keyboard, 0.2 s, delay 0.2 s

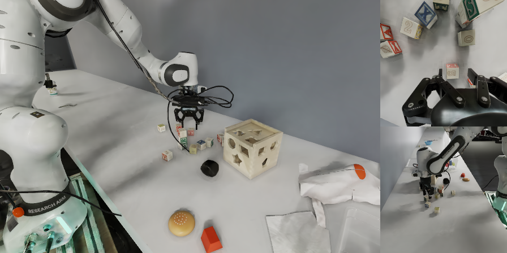R -17 422 810, -1 100 -2, -100 -1 9, 63. Camera 460, -2 46 89, 100 4 0

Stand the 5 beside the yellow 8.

> a1 f3 s2 x1
